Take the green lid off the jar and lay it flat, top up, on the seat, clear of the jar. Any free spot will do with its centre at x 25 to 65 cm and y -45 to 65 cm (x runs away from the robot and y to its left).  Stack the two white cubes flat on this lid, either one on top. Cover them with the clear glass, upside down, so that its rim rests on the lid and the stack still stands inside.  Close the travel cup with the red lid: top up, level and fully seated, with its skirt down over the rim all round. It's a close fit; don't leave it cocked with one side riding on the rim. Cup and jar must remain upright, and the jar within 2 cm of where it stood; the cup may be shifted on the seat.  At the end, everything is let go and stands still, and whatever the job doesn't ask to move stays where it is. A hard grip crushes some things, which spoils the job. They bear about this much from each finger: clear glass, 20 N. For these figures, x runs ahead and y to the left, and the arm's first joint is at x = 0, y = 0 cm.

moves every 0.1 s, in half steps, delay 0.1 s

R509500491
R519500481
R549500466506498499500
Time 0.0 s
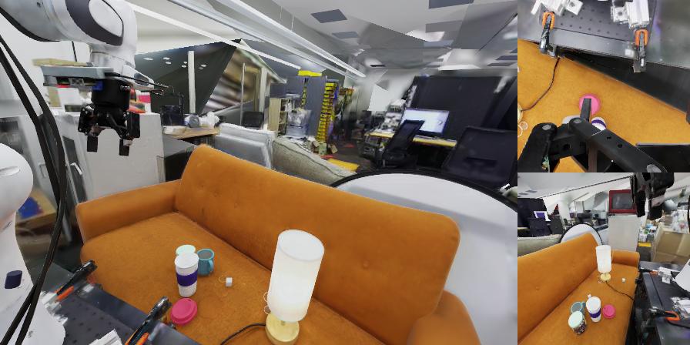C520 R413545375496596471403502522087e397452277

R580498453510496498500
R613498470520494497500
R632498491530492495500
R634504525535490492500
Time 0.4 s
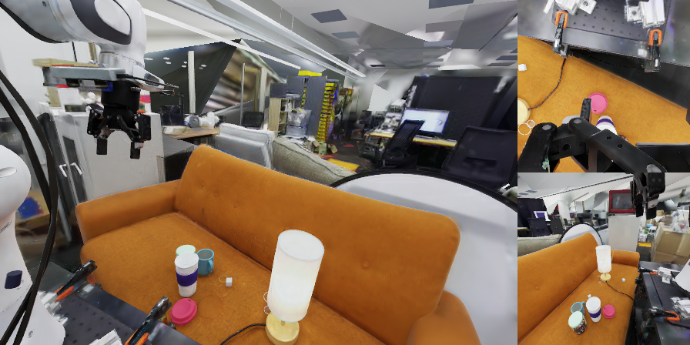C520 R424545371497597475402502521087e397454274

R629512548537488492500
R610542557533488493500
R594570558529488491500
R571614552521490493500
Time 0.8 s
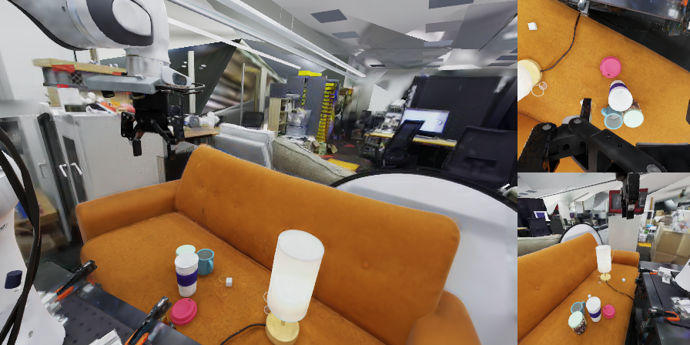C520 R443548380501600496402502517087e398454275

R556648546515492494500
R536672535508494497500
R524682526504494497500
R516686522
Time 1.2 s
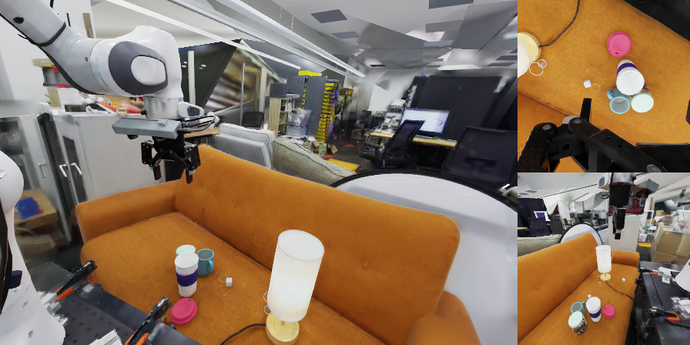C520 R448570386503600504401502515087e403449288

R509688521
R503688520
R501692520
R501694522
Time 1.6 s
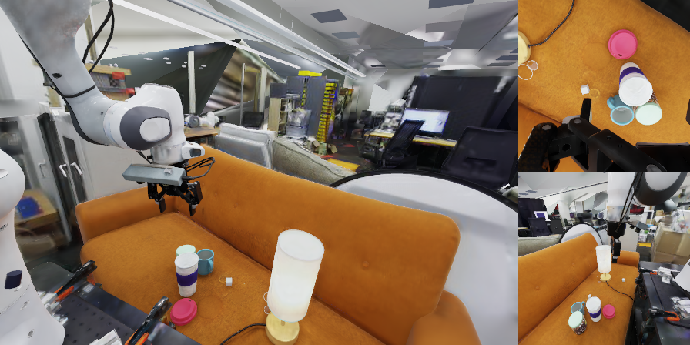C520 R448593389504600505401503514087e411448311

R503696522
R504698526
R503702530
R503706530
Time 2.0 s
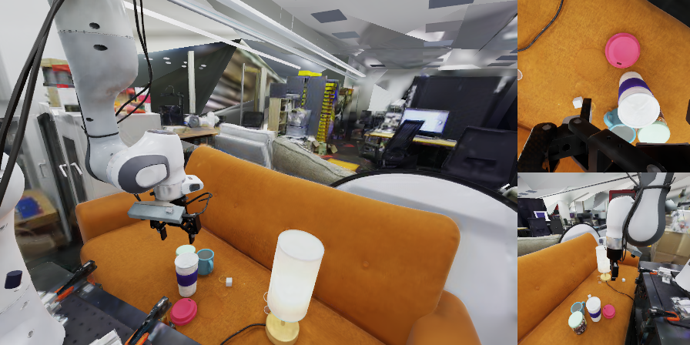C520 R446623390504600504401504514087e423460345

R503708530
R503708530
R501708532
R499706533
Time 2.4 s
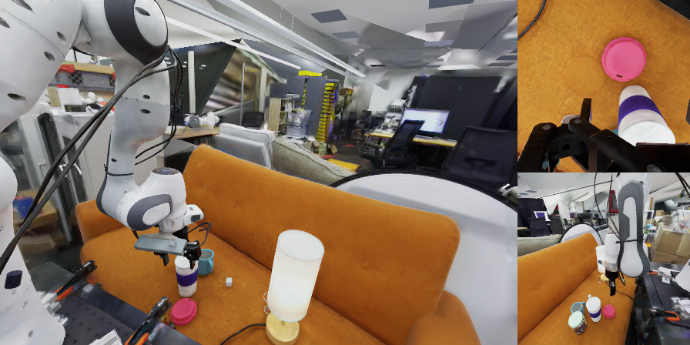C520 R445647392504600503401504514087e432480366

R499704533
R501688530
R502672528506498499500
R506632525506498499500
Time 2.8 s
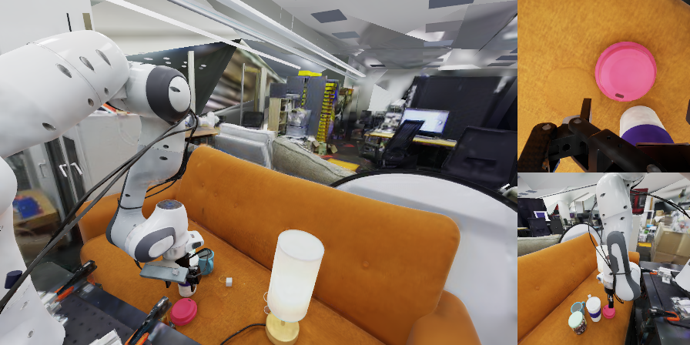C520 R444673395503600502401503514087e437506378

R505598521
R507558519
R507528517
R506510513
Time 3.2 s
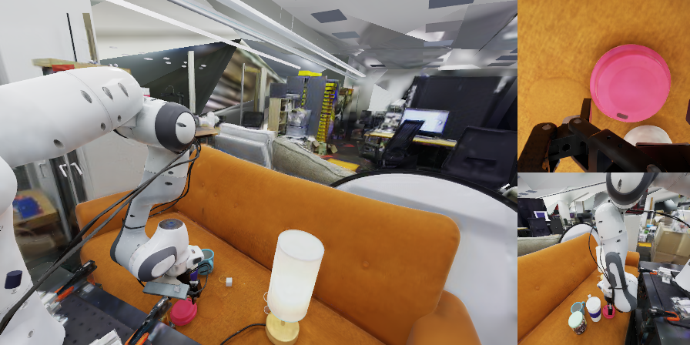C520 R444688396504600503401503514087e438521381

R506502509
R503502506
hold
hold
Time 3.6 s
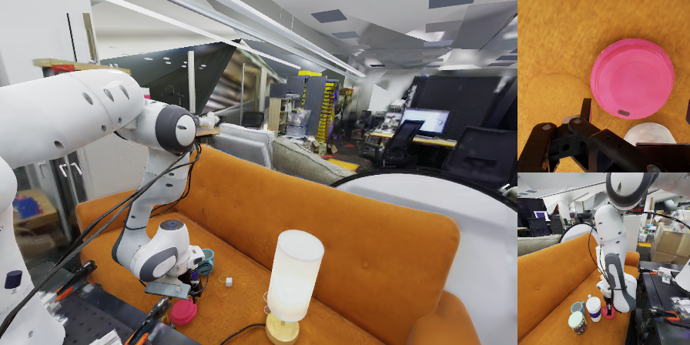C520 R445688398504600504401503514087e439522381

hold
R504502497
R504502497
hold
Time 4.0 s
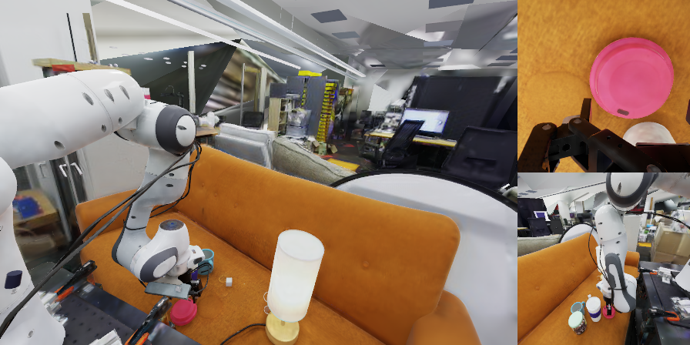C520 R445689398504600504401503513087e439523381

hold
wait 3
R499508496
R499516492
R498528488
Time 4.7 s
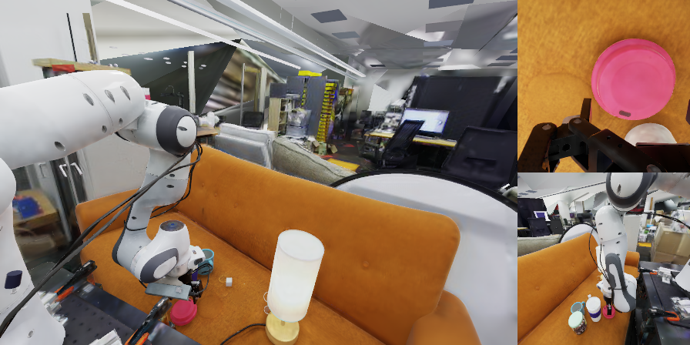C520 R445689397504600504401503513087e439523381

R500538486
R500542490
R503542495
R504536501
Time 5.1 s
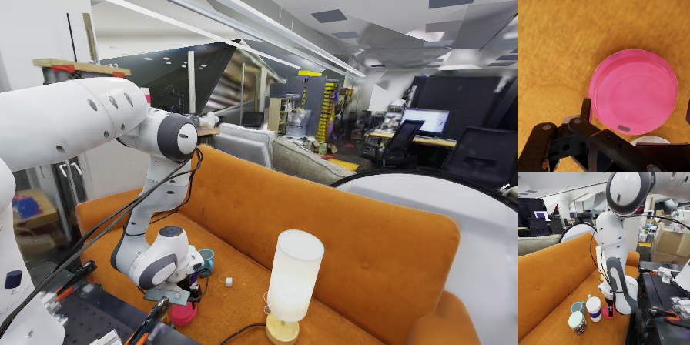C520 R444693395503600504401503513087e440528381

R505532503
R505522503
R505514503
R504506501
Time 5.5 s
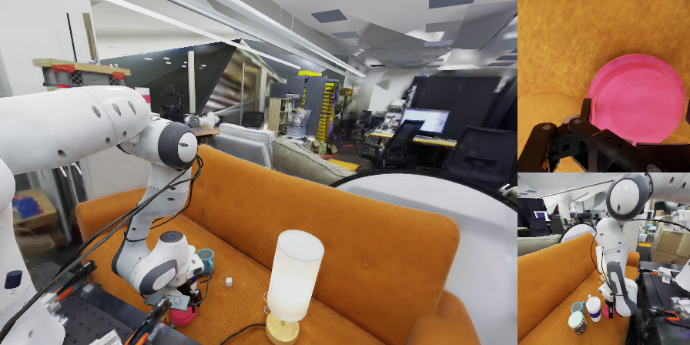C520 R444698395503600504401503513087e440532381

R504502501
hold
hold
R502500500500500500460
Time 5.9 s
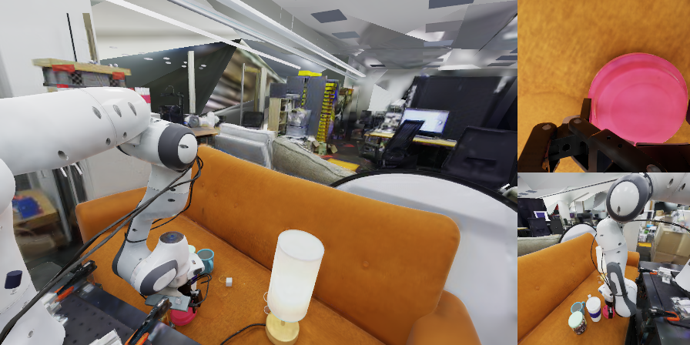C520 R445698396504600505401503513087e440533381

R500500498500500500460
R500500498500500500460
R500500498500500500460
R500500498500500500460
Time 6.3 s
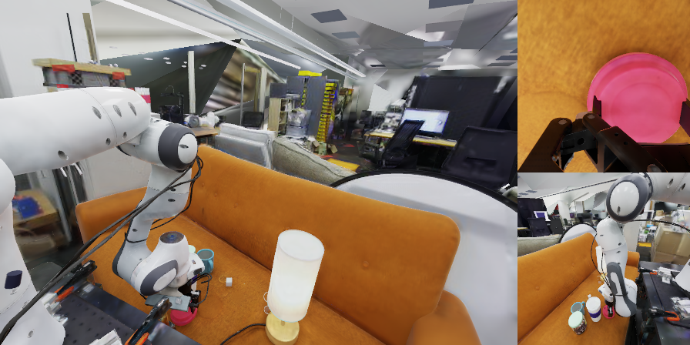C520 R445698396504600505401503513071e440533381

R500500498500500500460
R500500498500500500460
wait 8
R500488498
R499474496
R508440497
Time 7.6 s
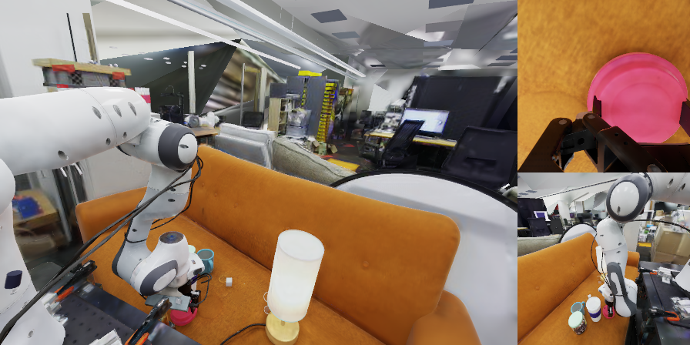C520 R445698396504600505401503513071e440532381

R516408501498502500490
R546372511494504503490
R570348519492504503490
R590332520489504506490
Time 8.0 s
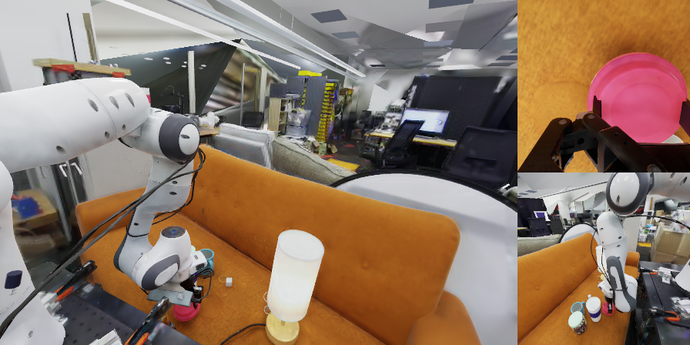C520 R451688397505600505401504515071e442522379

R598324519487506506490
R598322521483506509490
R593324526483508509490
R577342540479510509490
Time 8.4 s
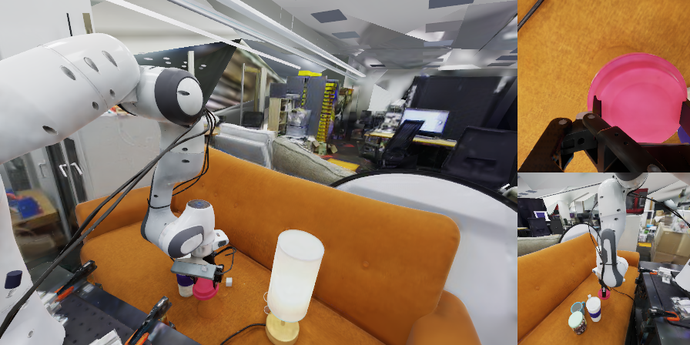C520 R467669401503600500402503518071e446503373

R563362555480512511490
R532402576476514512490
R511436593473518510490
R468468604471520509490
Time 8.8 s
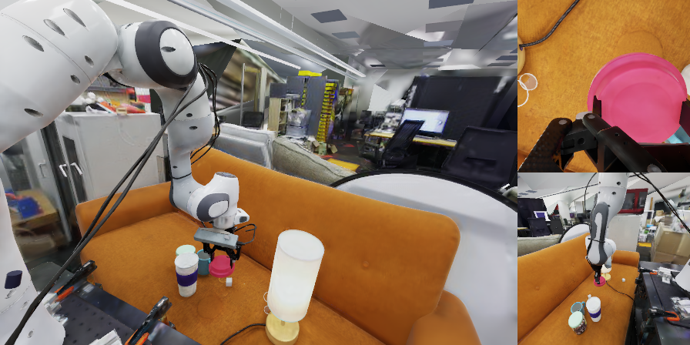C520 R478651408497599490403500523071e444489368

R437486611471520509490
R391500606475520506490
R362506599477518506490
R351506580480516503490
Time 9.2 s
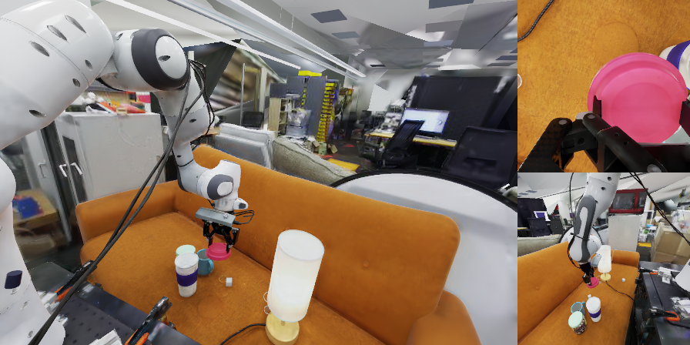C520 R470648422491597478405498531071e437492372

R351502570483516505490
R377508544488514504490
R402514522490512504490
R435520500494510503490
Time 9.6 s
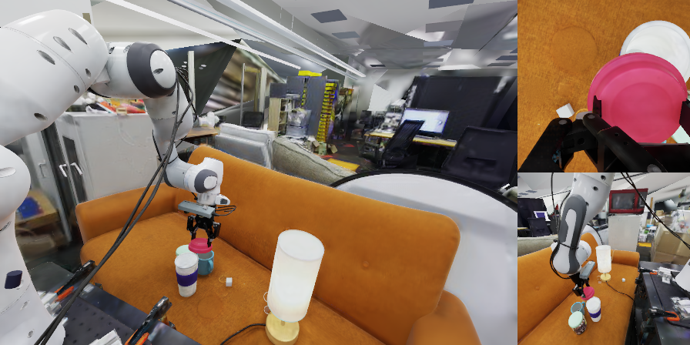C520 R451650430489595472406500535071e429496378

R454522489494508503490
R467514493496508503490
R472504502498508502490
R473494510500508502490
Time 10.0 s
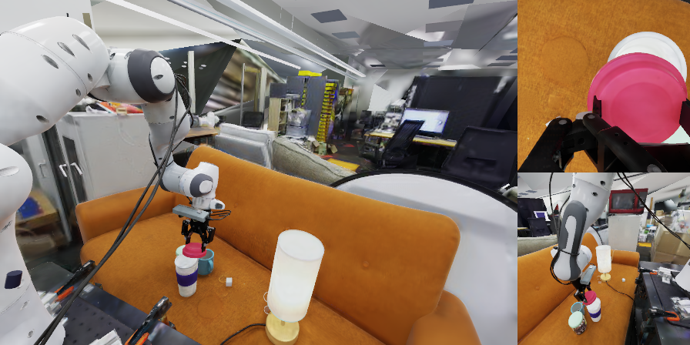C520 R447654427488594469406500535071e427498379

R476490514502506500490
R476488516502506500490
R476488514502506500490
R478488512
